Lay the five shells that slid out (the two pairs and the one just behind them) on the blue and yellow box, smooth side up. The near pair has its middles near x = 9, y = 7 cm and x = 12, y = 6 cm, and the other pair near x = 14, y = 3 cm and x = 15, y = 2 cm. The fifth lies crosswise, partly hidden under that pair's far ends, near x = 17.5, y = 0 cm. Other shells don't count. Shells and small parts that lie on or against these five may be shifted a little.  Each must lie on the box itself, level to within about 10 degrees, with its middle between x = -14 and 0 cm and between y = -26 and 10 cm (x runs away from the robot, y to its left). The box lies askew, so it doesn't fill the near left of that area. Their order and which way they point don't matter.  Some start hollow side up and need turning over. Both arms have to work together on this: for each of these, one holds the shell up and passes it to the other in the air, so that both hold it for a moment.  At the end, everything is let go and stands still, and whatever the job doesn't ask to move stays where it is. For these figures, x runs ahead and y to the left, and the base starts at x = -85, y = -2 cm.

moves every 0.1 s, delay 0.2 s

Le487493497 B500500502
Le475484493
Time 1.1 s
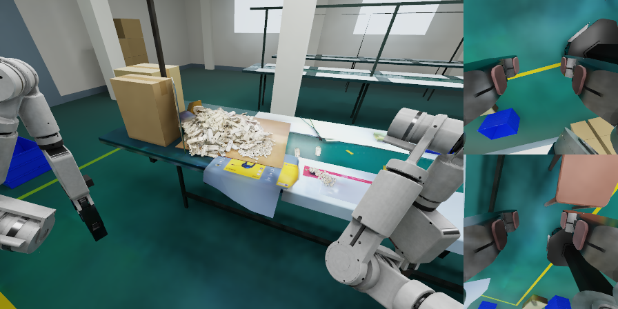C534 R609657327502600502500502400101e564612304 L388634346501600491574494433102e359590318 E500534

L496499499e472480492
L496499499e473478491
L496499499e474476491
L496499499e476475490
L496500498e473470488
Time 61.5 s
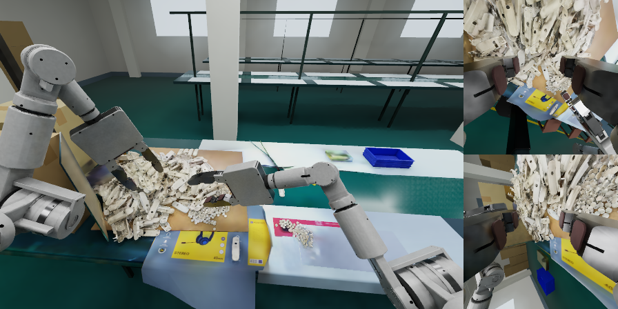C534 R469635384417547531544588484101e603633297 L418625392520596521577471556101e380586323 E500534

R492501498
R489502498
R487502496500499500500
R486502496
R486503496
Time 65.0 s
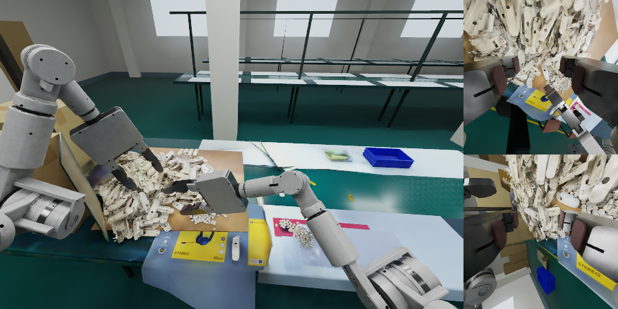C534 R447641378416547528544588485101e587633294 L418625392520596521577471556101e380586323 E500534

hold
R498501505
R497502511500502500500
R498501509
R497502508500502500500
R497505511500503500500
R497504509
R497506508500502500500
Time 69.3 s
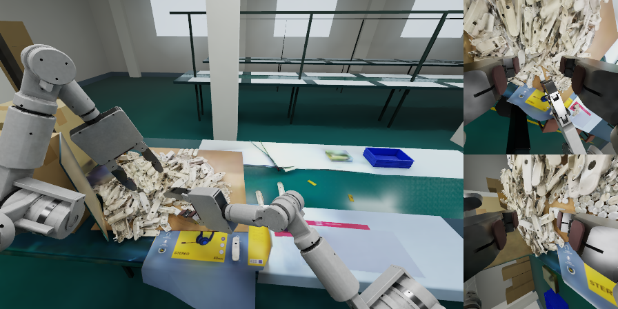C534 R445650381426545550538589474099e586641284 L418625392520596521577471556101e380586323 E500534

hold
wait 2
R502501498500504499500
R504501495501507499500
R504500491501509499500
R505501491499511500500
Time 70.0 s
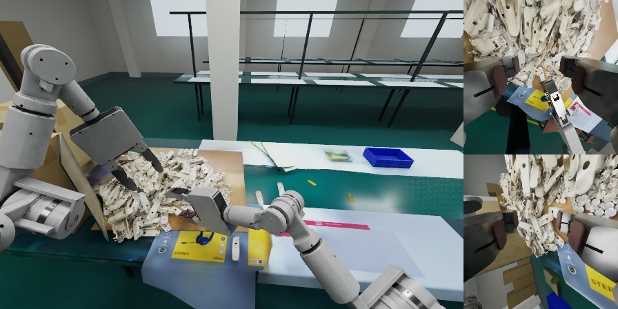C534 R446650380429546553537589472098e585642283 L418625392520596521577471556101e380586323 E500534

R503499490500510500500e487505484
R504500490500510500500e488504486
R504500490500510500500
R503500489500509500500
R502500488500506500500e492501493
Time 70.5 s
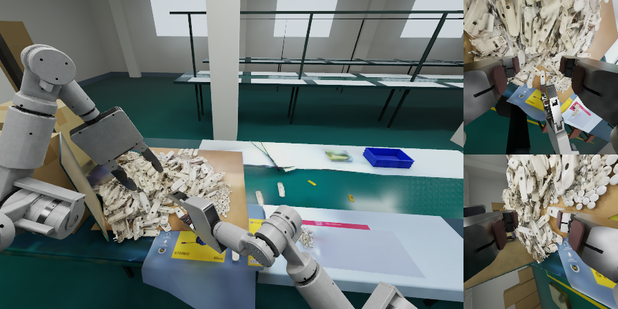C534 R449650376441546566531589466098e578645274 L418625392520596521577471556101e380586323 E500534

R502501490500504500500e498500500
R501497496
R500493499
R500489500
R500486500e501492518
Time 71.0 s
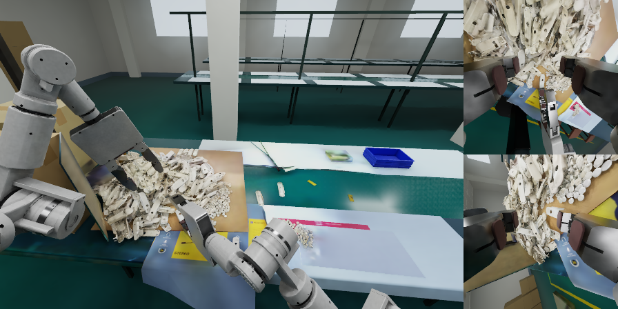C534 R451650372447546571528589463099e573645270 L418625392520596521577471556101e380586323 E500534

R499489500e504492520
R500489502
R500487500
R500489500
R500495501e503495512
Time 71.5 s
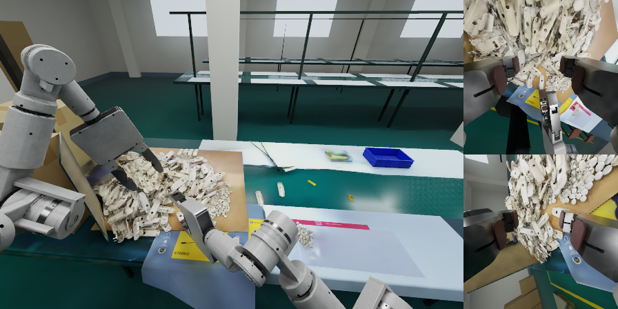C534 R451646372448548571528588462101e573643275 L418625392520596521577471556101e380586323 E500534

R500499500e504496511
hold
hold
hold
R502501501e502500501
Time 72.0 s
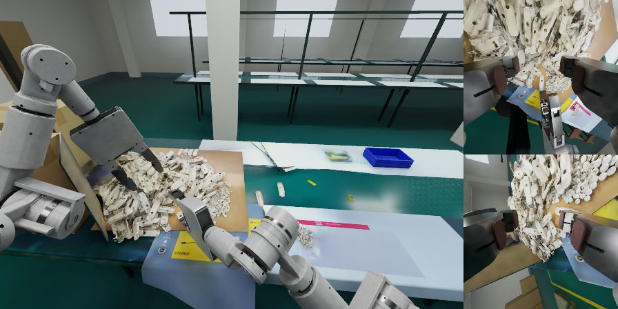C534 R451644372448547571528588462101e574641279 L418625392520596521577471556101e380586323 E500534

R510502503498498499500e509501503
R518502506497495499500e517502506
R525497509497493500500e526503507
R531493509498492500500e530503508
R533486509500492500500e531502507
R531482509502492501500e529501506
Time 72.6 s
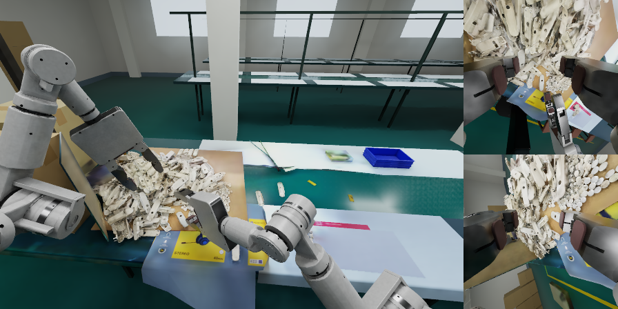C534 R458643373442551564533586462101e581642281 L418625392520596521577471556101e380586323 E500534

R525481507502494502500e524501504
R517488504501497501500e514500503
R507495502e505500501
R502499501
hold
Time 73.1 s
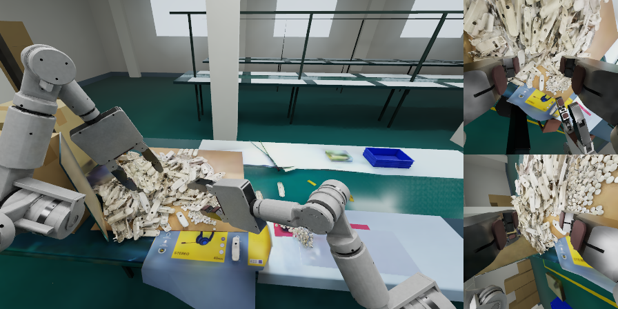C534 R470635376434548558535588467101e593642284 L418625392520596521577471556101e380586323 E500534

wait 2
R502501501e502499501
R509503503500497499500e510498505
R517503505499494498500e520495510
R526499508498493499500e527492514
R531493510499492500500e532490514
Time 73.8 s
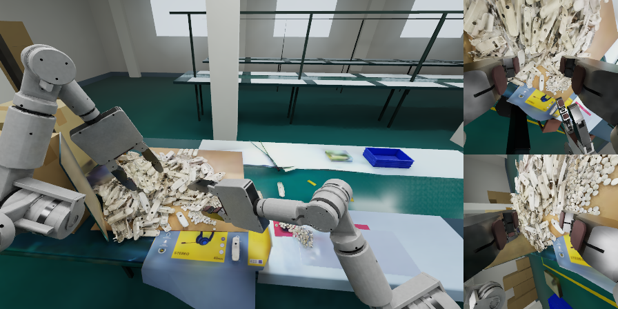C534 R472636376432549555538587469101e597642285 L418625392520596521577471556101e380586323 E500534

R533486511500492501500e533489513
R531481510501493501500e530489511
R526481507502495502500e524490508
R517486505501497502500e516494504
R507495503e506497502
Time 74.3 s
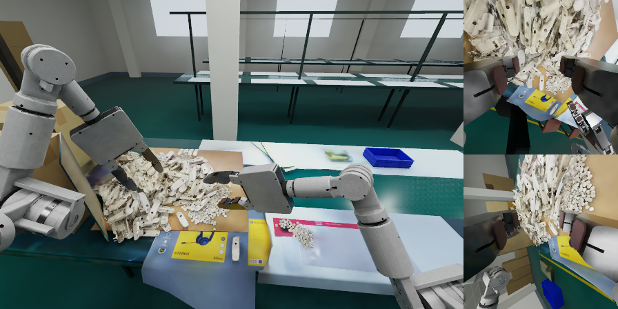C534 R487629379424548544541588475101e611637291 L418625392520596521577471556101e380586323 E500534

R501498501
hold
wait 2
L510506496498501501500e506499501
L535521485493502504500e520500504
L559536472489502507500e536501506
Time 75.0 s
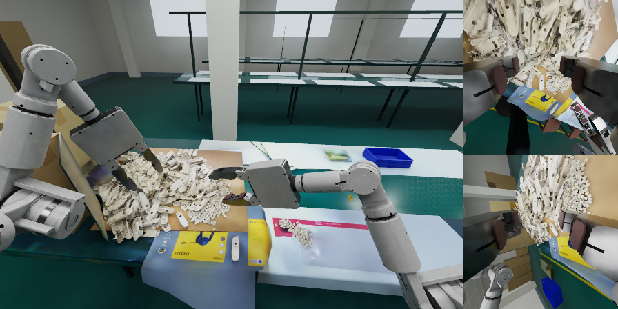C534 R490627381423547543540588476101e615636292 L419626392520596521578472556101e382586323 E500534

L570544461488503510500e546501505
L567542457489503512500e548500503
L553534461492502511500e543499501
L531520474496502507500e527500499
L511507490499501503500e510500499
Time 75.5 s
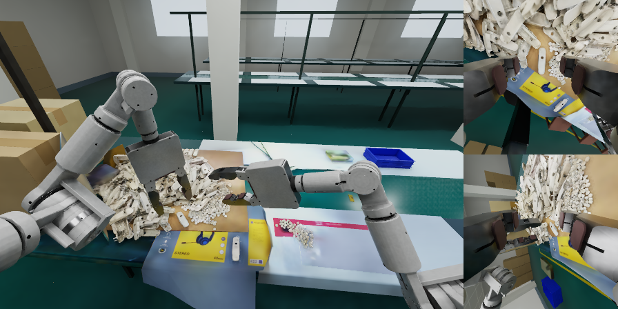C534 R490627381423547543540588476101e615636292 L449645374504600501582496557101e399586326 E500534

L502501498
hold
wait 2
L501504496500501500475
L503508492500503500475
L502507494
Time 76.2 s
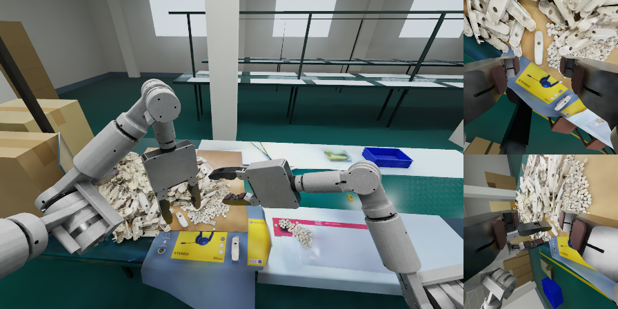C534 R490627381423547543540588476101e615636292 L455648369500600499583500556090e405586325 E500534

L502508495500502500473
L502510493500502500476
L502511492500502500500
L502512493500502500500
L502512493499502500500
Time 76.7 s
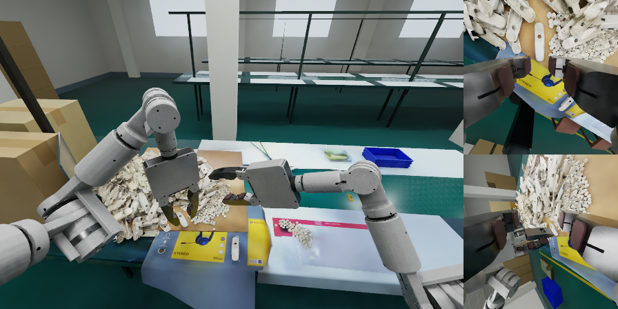C534 R490627381423547543540588476101e615636292 L456653365500600500585500552049e405591324 E500534

L503512493499502500500
L502508495
L501507495500502500500e492504499
L502510493500503499500e491505499
L501511493
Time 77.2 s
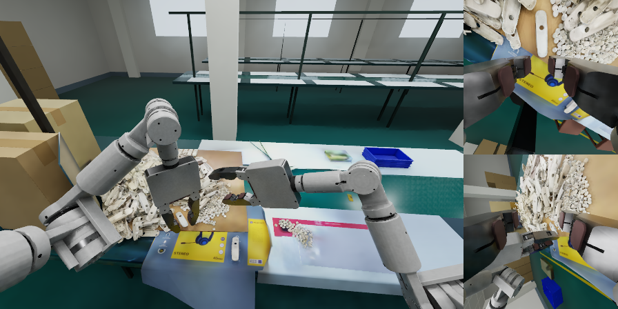C534 R490627381423547543540588476101e615636292 L457658362500600499587501550048e404596323 E500534

L501511496
L500511499
L500508500
L500505500
L498502504
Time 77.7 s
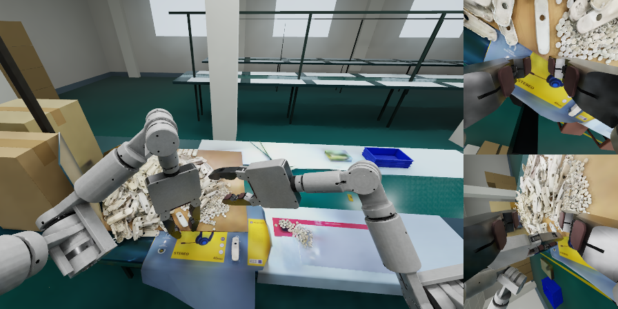C534 R490627381423547543540588476101e615636292 L457664360500600499588500548048e401599322 E500534

L496500509
L493500510500503500500e492491504
L492500511501505500500e490491504
L490500511501504501500
L491500511500504501500
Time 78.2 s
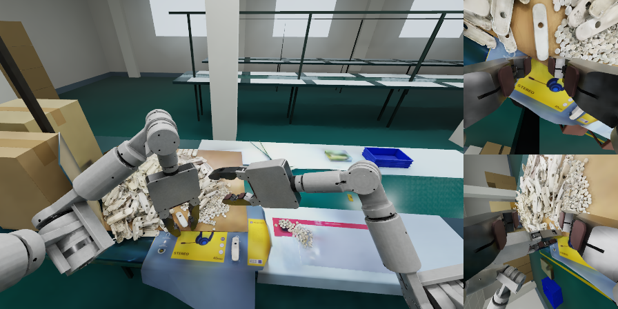C534 R490627381423547543540588476101e615636292 L456665363500600499589500545048e399598322 E500534

L492499510500504500500
L493499509500504500500
L496501505500502500496
L499501501
hold
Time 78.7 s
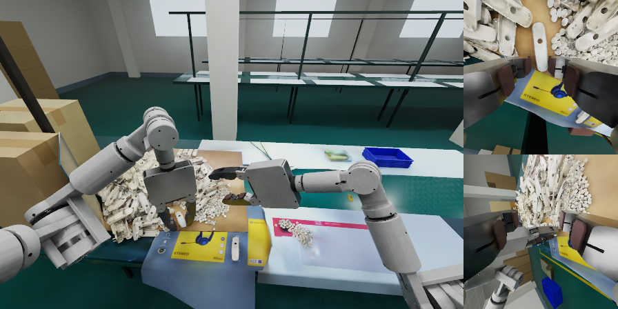C534 R490627381423547543540588476101e615636292 L451665368499600499593501538045e396595323 E500534

L500501500
L500502500500500500492e505505498
L500502500500500500492e506505498
L501501500500500500496
L500501500
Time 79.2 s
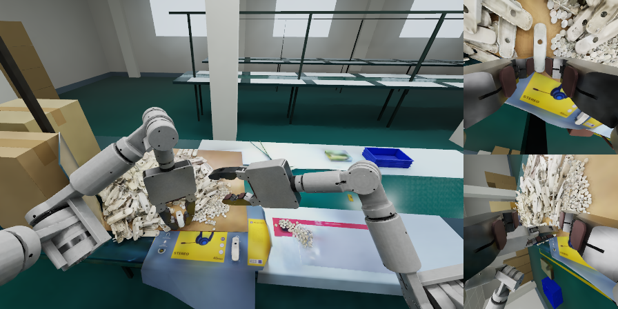C534 R490627381423547543540588476101e615636292 L451666369500600500592500538034e397596323 E500534

L500501500
L500502500500500500495
L500502500500500500491
hold
hold
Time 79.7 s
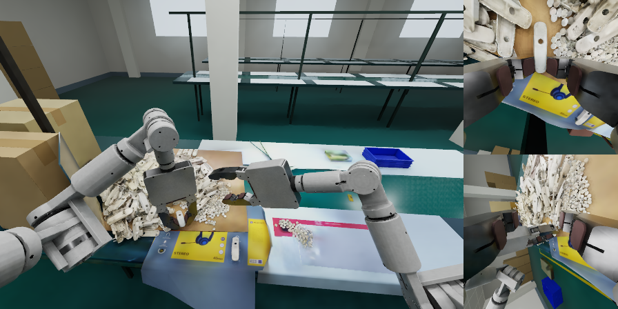C534 R490627381423547543540588476101e615636292 L452666369500600500592500539021e397596323 E500534

hold
hold
hold
hold
hold
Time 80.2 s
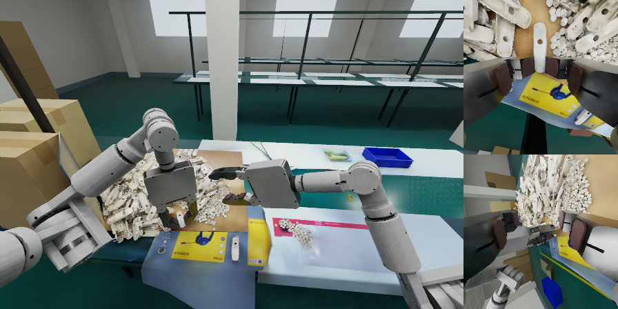C534 R490627381423547543540588476101e615636292 L452666369500600500592500538017e397596323 E500534

L500499500
L500497500
L501493499
L502491498
L503488498
L504487497
L505487497
L505487497
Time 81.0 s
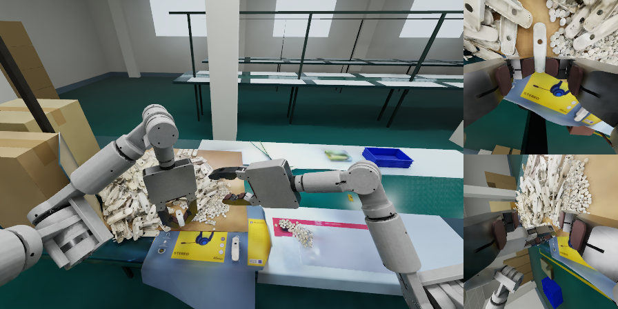C534 R490627381423547543540588476101e615636292 L452663368500600500592501538018e398595323 E500534

L505487497
L505487497
L505488497
L503494499
hold
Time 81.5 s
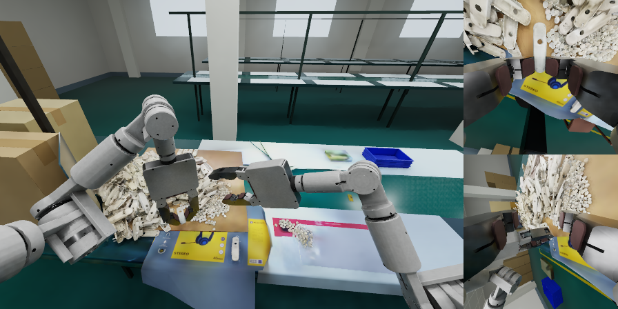C534 R490627381423547543540588476101e615636292 L454656366500600500592500538018e401592324 E500534

hold
hold
L524503487500509499500e510501499
L576509453501527496500e531506496
L607512421501539494500e546510492
L582509428500533496500e539507492
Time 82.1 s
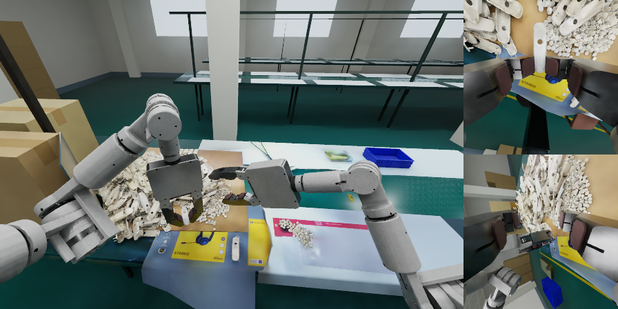C534 R490627381423547543540588476101e615636292 L464656360501600500596499527018e404591324 E500534

L533503467500514498500e517502496
L505500494
hold
hold
hold
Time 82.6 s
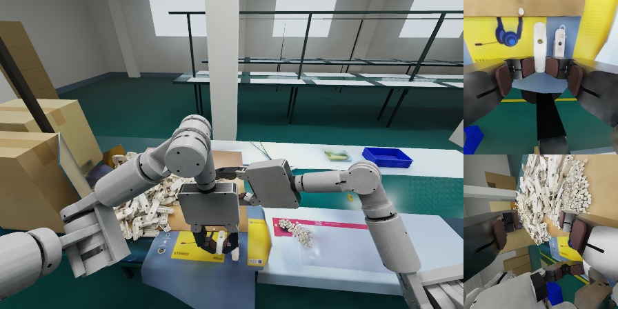C534 R490627381423547543540588476101e615636292 L491659338507600499599493491018e417594322 E500534

L500504500
L500509500
L500510500
L500510500
L499509500
L499507500
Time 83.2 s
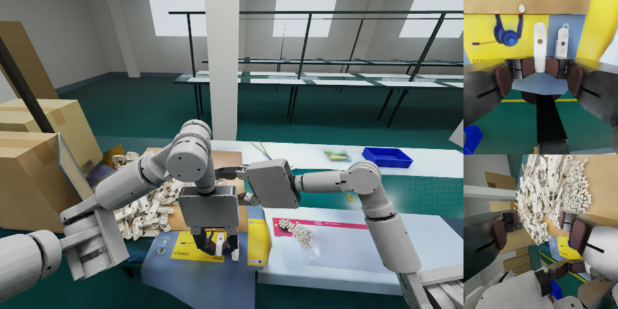C534 R490627381423547543540588476101e615636292 L491662338507600499599493492018e416596321 E500534

L500505500e504506497
L500503500e504506497
L501500499500500500518
L500497500500500500518
L500496500500500500515
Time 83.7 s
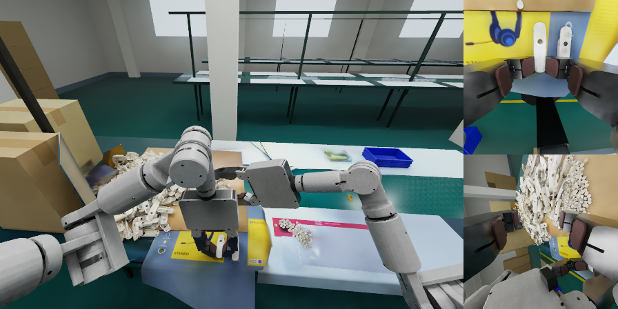C534 R490627381423547543540588476101e615636292 L491665339507600499599493492024e416598320 E500534

L500497500500500500513
L501498500500500500505
L501498500500500500506
L500498500
L500497500
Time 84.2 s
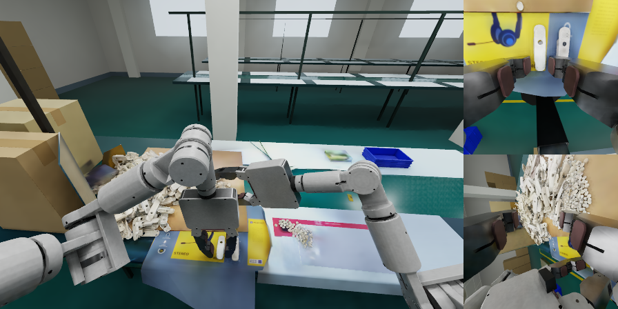C534 R490627381423547543540588476101e615636292 L491664339507600499599493492048e417598320 E500534

L500494500
L500492500
L500489500500500500510
L500486500500500500510
L500487501
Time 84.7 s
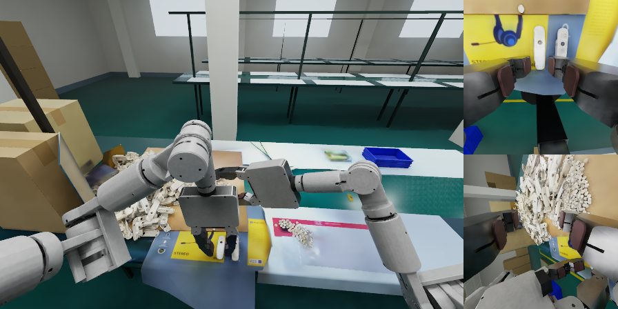C534 R490627381423547543540588476101e615636292 L491661339507600499599493492052e418596321 E500534

L501487501500500500533
L500486500500500500532
L500485500500500500508
L501486500
L501486501501500500518
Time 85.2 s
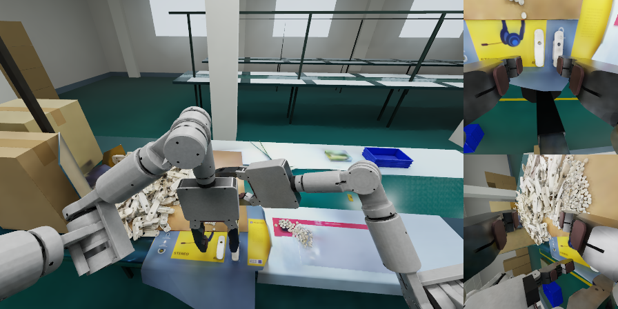C534 R490627381423547543540588476101e615636292 L491654339506600499599494492086e419592322 E500534

L500486501501500500515
L500490500
L500495500
hold
hold
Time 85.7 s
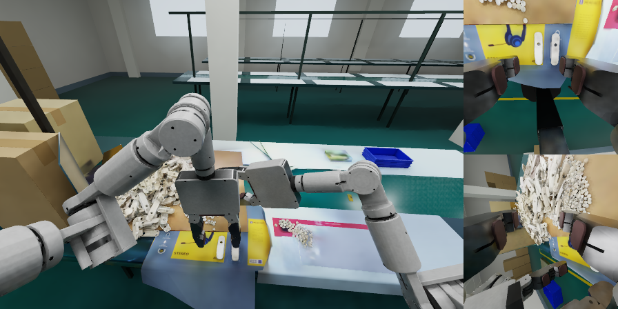C534 R490627381423547543540588476101e615636292 L491648339506600499599494491101e421588322 E500534

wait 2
L495500505499499499500e494503501
L481501518498497496500e478509502
L462502534497493492500e459517502
L443502546497489490500e446522500
L427502551499488490500e439523495
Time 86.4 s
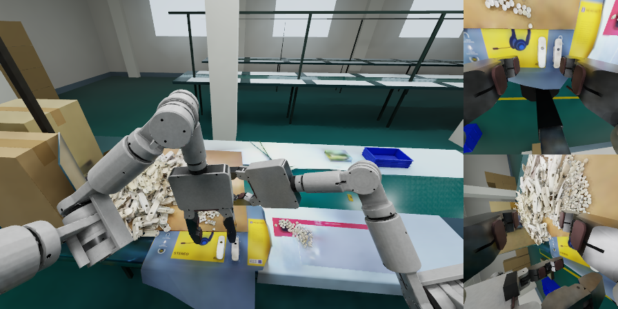C534 R490627381423547543540588476101e615636292 L485647344511599498599489495101e414590323 E500534

L418501550501487491500e438520491
L417499543502487492500e443516488
L428498533503489495500e454512488
L454499519503493498500e472506491
L482500506e490503496
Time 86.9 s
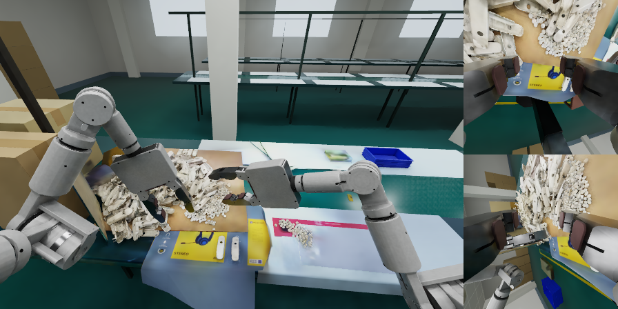C534 R490627380423547543540588476101e615636292 L446647369528596503595472516101e386600320 E500534

L497500501
hold
hold
hold
hold
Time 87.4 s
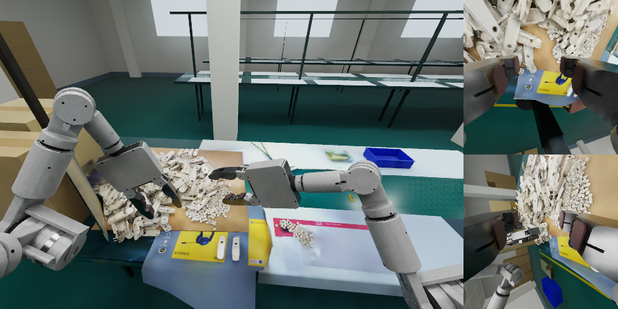C534 R490627381423547543540588476101e615636292 L438647372528596506594471519101e379602318 E500534

L501502502500499498474
L502504504500498497474
L501507504500498498470
L501508505500498498472
L501510504
L501511502500499498500
L501511501
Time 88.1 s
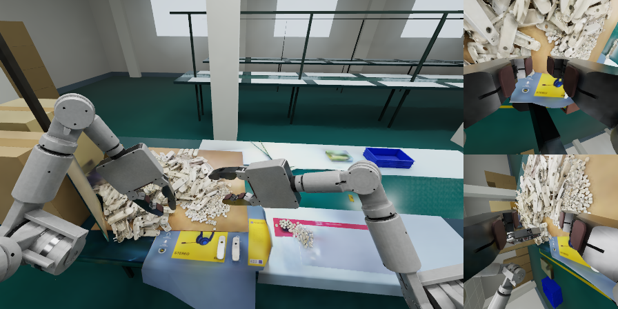C534 R490627381423547543540588476101e615636292 L439650374532595507592468522044e378605316 E500534

L500512500
L500511500
L500510500
L500509499
L500508499
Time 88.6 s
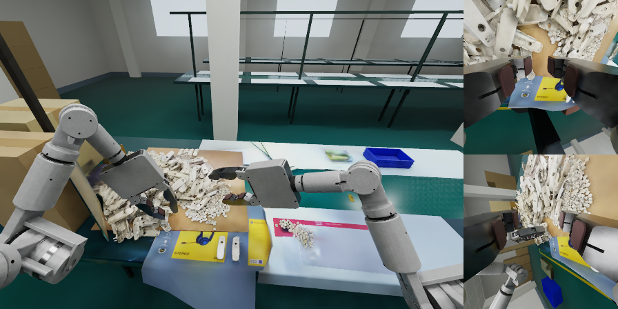C534 R490627381423547543540588476101e615636292 L439656375533594507591466523045e377609314 E500534

L500506500
L500504500
L502502500
L505502499
L508502499e509504500
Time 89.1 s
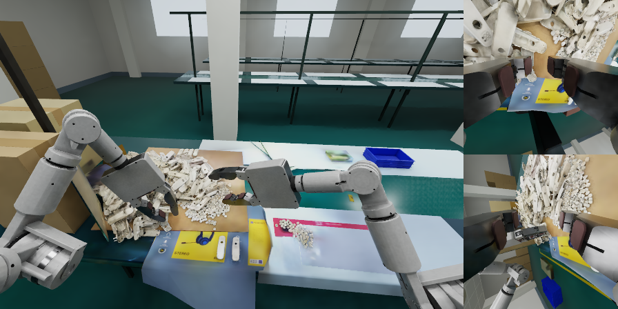C534 R490627381423547543540588476101e615636292 L439659375533594507591466523045e377611312 E500534

L510502500
L513502499
L513503498
L513503498500499500500
L512503498
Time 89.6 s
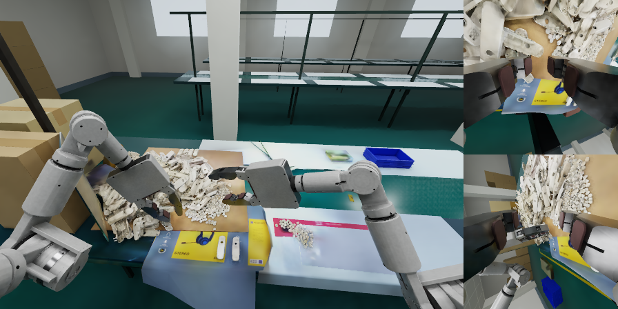C534 R490627381423547543540588476101e615636292 L444660375533594507591466522045e381612312 E500534

L512503498500495500500
L513503499500490500500
L514501499500489500500
L514500498500490500500
L514500498500490500500
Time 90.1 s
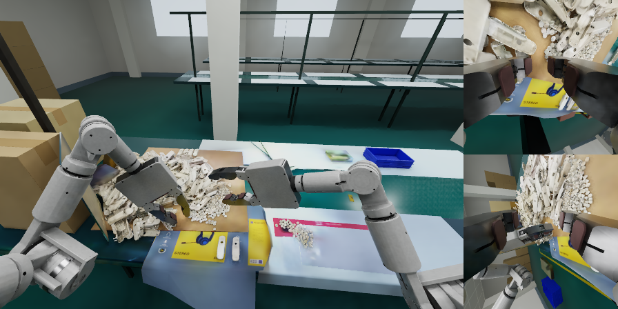C534 R490627381423547543540588476101e615636292 L451662375532594511588466533045e386616311 E500534

L513500498500489500500
L512500498500494500500
L511501498500498500500e516504498
L506497499e513502499
L503494498
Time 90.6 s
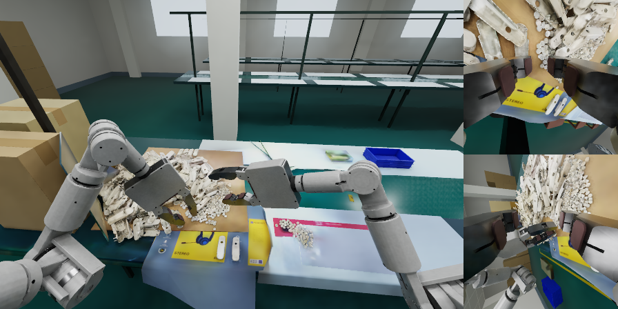C534 R490627381423547543540588476101e615636292 L457662374530594517582466547045e393618310 E500534

L501491499
L500487500
L500489501
L500489501500500500527
L500487500500500500527
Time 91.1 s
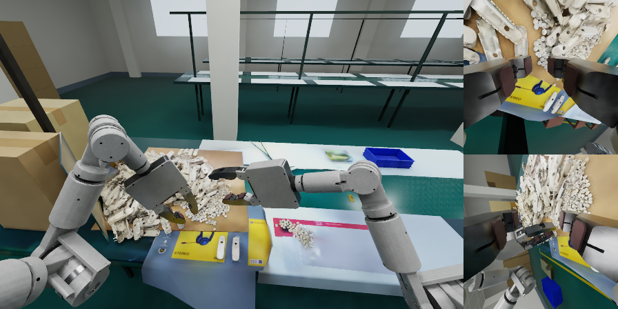C534 R490627381423547543540588476101e615636292 L458658374530594516581466547045e396617312 E500534

L500485501500500500507
L501487501
L500488501500499500532
L500487500500499500532
L501485500501500500508
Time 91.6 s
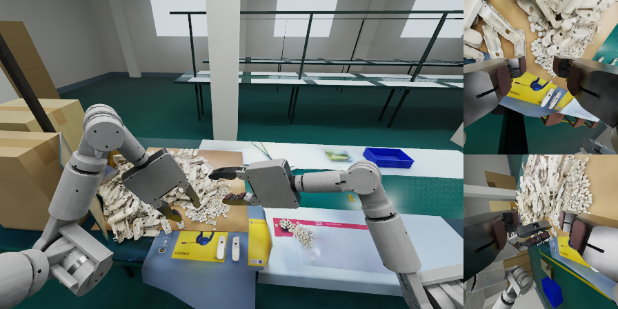C534 R490627381423547543540588476101e615636292 L458651374530594516581466547082e398613314 E500534

L500491501
L500498501
hold
hold
hold
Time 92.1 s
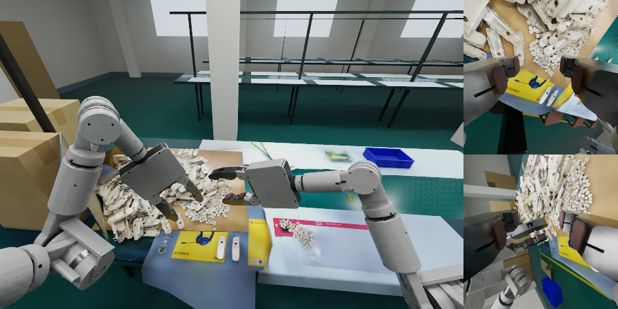C534 R490627381423547543540588476101e615636292 L459647374529594517581466547101e397608317 E500534

L474490516500498502500e489485507
L417463545501493507500e464453520
L380435555501490507500e448429523
L404438538501491503500e458439514
L460469514501495500500e482473504
L492493502
hold
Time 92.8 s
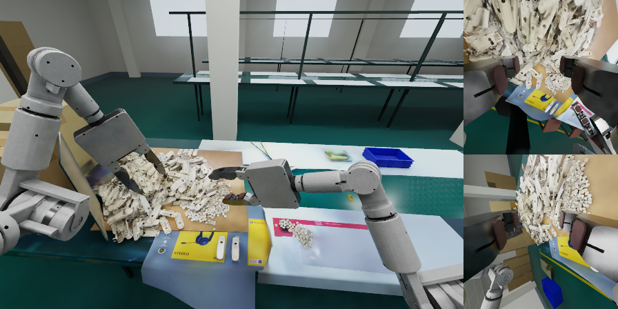C534 R490627380423547543540588476101e615636292 L419626392520596521577471557101e382587323 E500534

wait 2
R497504500502500498500e497502498
R491516498507499494500e490507493
R482526495512498490500e482513486
R475531491516497487500e474516482
R471527488519496485500e469517477
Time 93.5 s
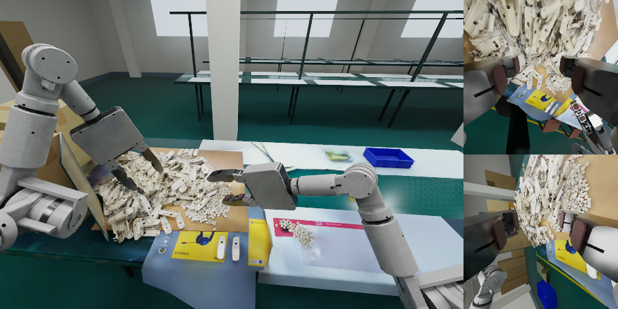C534 R488631381426549547547587483101e612637290 L418625392520596521577471557101e381586323 E500534

R470519486520495485500e466517475
R472508486520495486500e468515474
R476500487518497489500e471512475
R482495489514498492500e478508480
R489495492508498495500e486504488
